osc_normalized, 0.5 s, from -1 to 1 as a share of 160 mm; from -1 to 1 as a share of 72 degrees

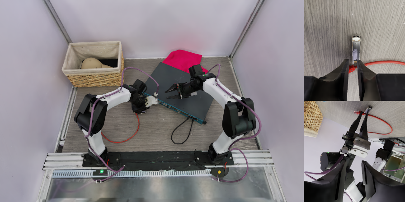R 313 -71 171, 9 72 -69, -90 -24 -37, 26. L 289 101 25, 5 -33 -94, -99 -12 -1, 13. Camera -174 6 951, 50 2 -87, -1 -100 -3

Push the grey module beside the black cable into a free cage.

[0.000, 0.000, 0.000, 0.000, 0.000, 0.000, 0.39, -0.001, 0.000, 0.003, 0.000, 0.000, 0.000, 1.00]
